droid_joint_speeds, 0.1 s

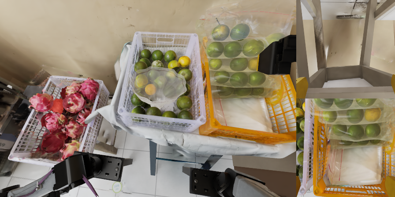R joints -12 77 98 -84 -7 -12, 277 -269 990, 47 2 -88, 3 -100 -1, 93. L joints 121 193 100 -30 54 -51, -5 499 351, 86 14 -50, -15 99 1, 92. Camera 58 -5 1238, 40 12 -91, 13 -99 -7

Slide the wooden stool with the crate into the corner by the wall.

[0.00, 0.00, 0.00, 0.00, 0.00, 0.00, 0.00, -0.10, 0.00, 0.13, 0.51, 0.21, -0.55, 0.00]
